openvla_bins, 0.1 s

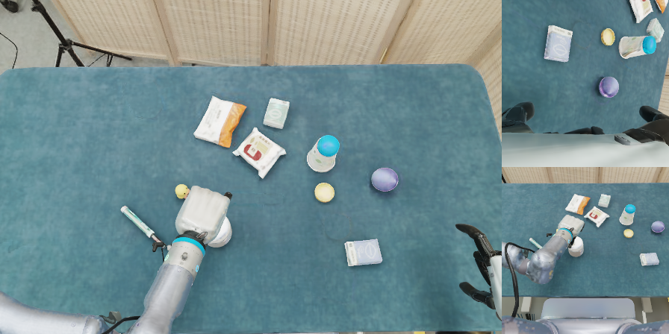R 362 156 616, -39 -13 91, -22 -95 -23, 102, tips -19 75 129, -32 165 125, -32 79 85, -47 75 75, -63 69 70. L -78 114 752, 1 37 93, 49 -81 32, 84, tips 5 79 129, 21 150 138, 27 74 102, 42 71 88, 56 65 74. Camera 846, 0 -37 -93

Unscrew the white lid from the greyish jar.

128 128 128 128 128 128 255 128 128 128 128 128 128 128 128 128 128 128 128 128 128 128 128 130 131 127 128 128 221 128 128 128 128 128 128 128 128 128 128 128 128 128 128 128
